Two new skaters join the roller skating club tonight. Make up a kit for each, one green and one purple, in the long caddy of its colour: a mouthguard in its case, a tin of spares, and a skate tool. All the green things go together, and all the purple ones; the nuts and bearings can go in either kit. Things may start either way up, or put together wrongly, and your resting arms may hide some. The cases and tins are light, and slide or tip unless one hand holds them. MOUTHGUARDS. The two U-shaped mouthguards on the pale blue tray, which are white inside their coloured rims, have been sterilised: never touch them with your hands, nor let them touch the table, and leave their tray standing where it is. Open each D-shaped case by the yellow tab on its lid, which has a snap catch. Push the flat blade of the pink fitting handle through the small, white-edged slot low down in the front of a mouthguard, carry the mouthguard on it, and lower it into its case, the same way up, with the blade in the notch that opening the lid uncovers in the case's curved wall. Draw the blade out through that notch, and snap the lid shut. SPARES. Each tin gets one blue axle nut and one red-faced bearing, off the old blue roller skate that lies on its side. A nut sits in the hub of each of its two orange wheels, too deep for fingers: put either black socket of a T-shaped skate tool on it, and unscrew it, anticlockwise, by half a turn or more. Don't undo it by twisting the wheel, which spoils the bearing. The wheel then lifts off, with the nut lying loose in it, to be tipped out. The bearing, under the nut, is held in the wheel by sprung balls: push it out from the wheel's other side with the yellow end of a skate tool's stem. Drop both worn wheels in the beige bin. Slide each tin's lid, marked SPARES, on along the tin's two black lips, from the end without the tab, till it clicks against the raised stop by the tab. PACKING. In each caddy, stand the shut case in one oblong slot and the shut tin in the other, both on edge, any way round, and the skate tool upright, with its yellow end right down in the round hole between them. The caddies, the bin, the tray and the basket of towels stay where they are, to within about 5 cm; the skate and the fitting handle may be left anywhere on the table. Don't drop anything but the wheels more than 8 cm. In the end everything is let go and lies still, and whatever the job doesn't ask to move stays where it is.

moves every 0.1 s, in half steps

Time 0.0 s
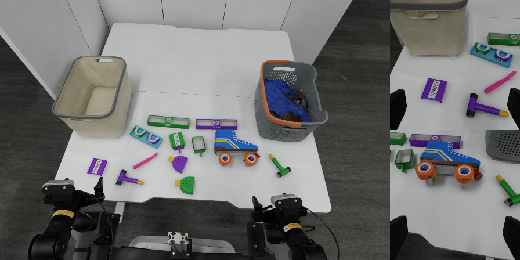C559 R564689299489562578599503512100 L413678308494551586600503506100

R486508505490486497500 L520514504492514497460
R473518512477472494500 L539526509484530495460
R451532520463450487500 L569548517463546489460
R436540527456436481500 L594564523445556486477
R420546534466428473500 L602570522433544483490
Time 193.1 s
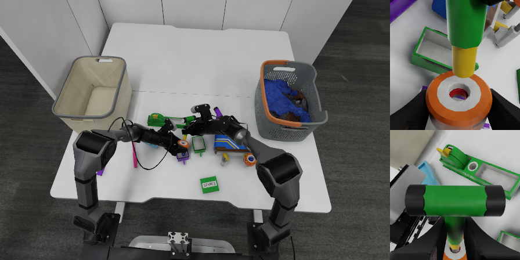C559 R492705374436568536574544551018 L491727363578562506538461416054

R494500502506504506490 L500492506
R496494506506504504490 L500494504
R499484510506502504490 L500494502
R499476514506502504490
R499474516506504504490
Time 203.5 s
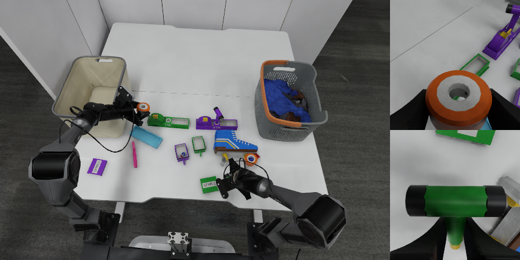C559 R548727327512593534452475584018 L447691391558560555568501427054

R544554495497412432490 L382424583530472520490
R538552499495416436490 L380426583528472520490
R522548500495442458490 L378432583526472520490
R510546501496466476490 L376442586524472520490
R502538498497486492490 L372452588522472520490
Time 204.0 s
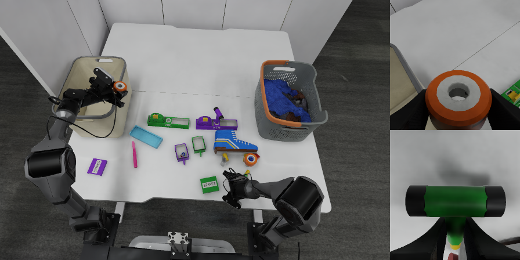C559 R555737328528587540417501555018 L423678407539555574578523442054

R496534494498492502490 L370456588520472523490
R493524492498496504490 L387464575517476519490
R493516492 L405472563515478515490
R493510490 L443482538509486509490
R495508490 L472486522506492506490
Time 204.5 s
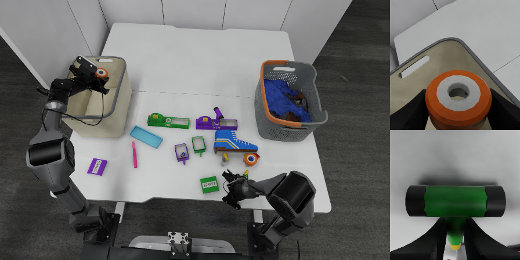C559 R555739328528587542416501554018 L403674419523551583582535455054

R495508490 L491488511
R495508490 L495488508
R495508492 L495488508
R497506492 L495488508
R498506494 L496490506
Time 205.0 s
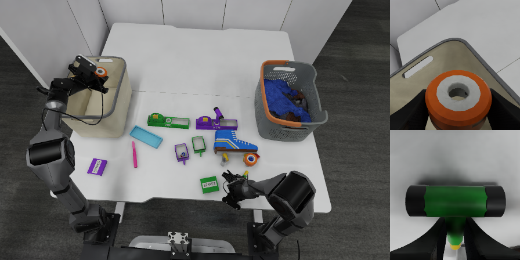C559 R555740328527587541416501554018 L403673420522550584583536457054

R498506494 L498494504
R498504494 L500496502
R498506494
R498506494
R498506494
R498506494
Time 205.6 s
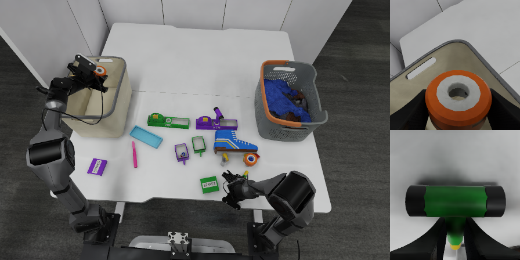C559 R555740328527587541416501554018 L402673421521550584583537457054

R498506494 L502502500498500500520
R498506494 L500500500500500500520
R498504494 L500502500500500500512
R498506494
R498506494
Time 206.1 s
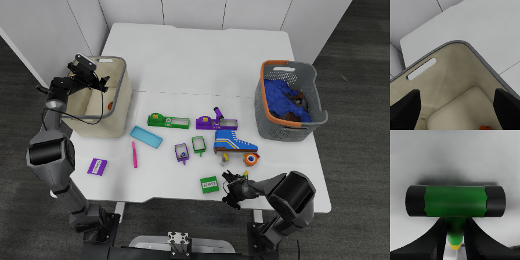C559 R555740328527587541416500554018 L402672421521550584582537457072

R498504494
R498504494
R498504494
R498504494
R500504496
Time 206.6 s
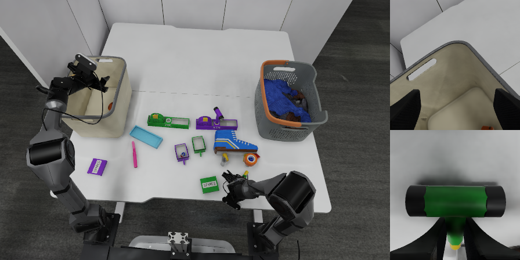C559 R555740328527587541416500554018 L402672421521549584582538457072

R500504496
R500504496
R500504496
R500502496
R500502496498500500519
R500504496498500500519
R500500500500500500513
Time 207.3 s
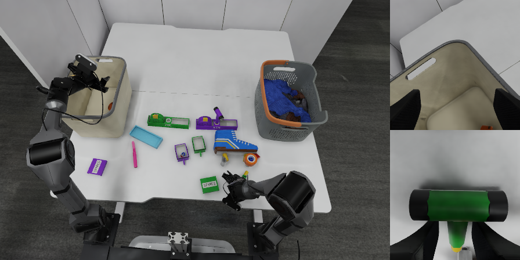C559 R555740327527588540416501554035 L403673421521550584582537457072

R500500500
hold
hold
hold
hold
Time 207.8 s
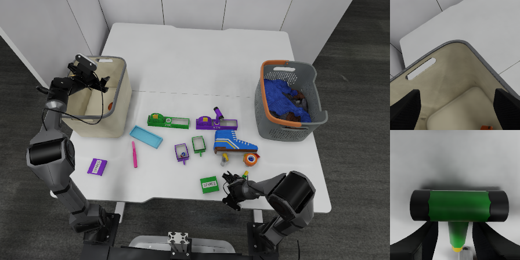C559 R555740326527587540416501554036 L403673421521550584582537457072

hold
R498480496 L500498470496498500519
R493462492 L501498438494496500519
R477438494500494500500 L502496390490492501509
R468420500502490498500 L497488358490488503500
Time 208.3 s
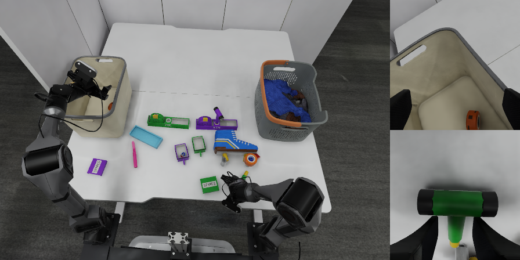C559 R552736324524589539414501551036 L404675409520554582584534457090

R434430523506474500500 L494498342490486505500
R403446539508460501500 L492510340488484505500
R380454551512450503494 L491528348486484503500
R368456556514448503494 L489540358486482503500
R360456559514448503500 L488556363484480501500
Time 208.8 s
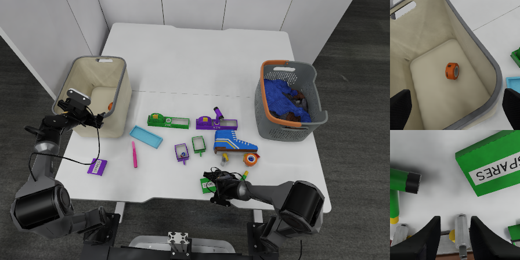C559 R530728330509588547403497523030 L402680376510562578588531463090

R358456561516448503500 L484570365482480501500
R358462561516450501500 L480588371478478500500
R356470559516450499500 L479598377474476498500
R362484557516454497500 L476612390467474494500
R368496554514458495500 L472622398461474491500
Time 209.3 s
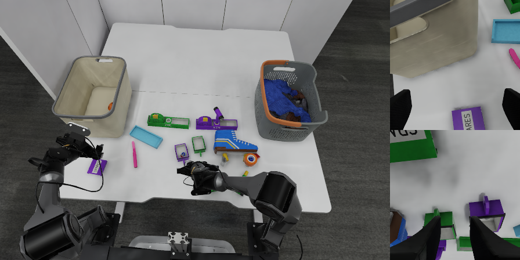C559 R501726340491584553401497487030 L399700350501576565594522473090

R409498543512472495500 L467632414453476486500
R444496532510482495500 L466638424446478480500
R476490522508492497500 L470622446450482480500
R489486517506496500500 L475602460456486481500
R493484515506500502500 L484558477475494490500
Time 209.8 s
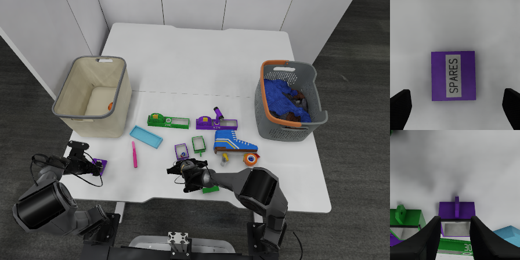C559 R492729343487584553403500476030 L394725337505593536598501483090

R493484515506500502500 L489524491488498497500
R495482514506502502500 L490504501
R495480514506502502500 L492498505
R495480514506502502500 L492498505
R495480514506502502500 L494498502
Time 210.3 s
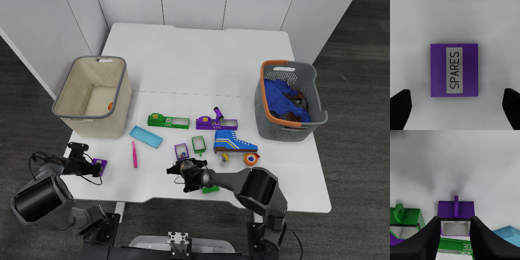C559 R491729344487583554403501475030 L393727336506594533599500484090

R497482512 L496498502
R501488508
R502492506
R502494504
R502496502
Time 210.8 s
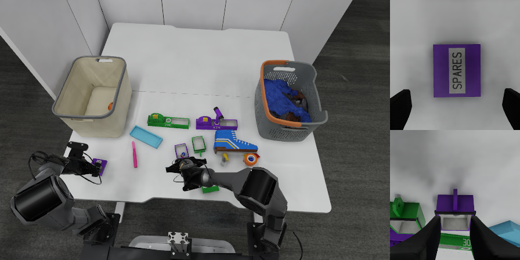C559 R491727345487582555403501476030 L392727337505594533599500483090

hold
hold
hold
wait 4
R499526510 L502516502
R498550520500500502500 L502530504
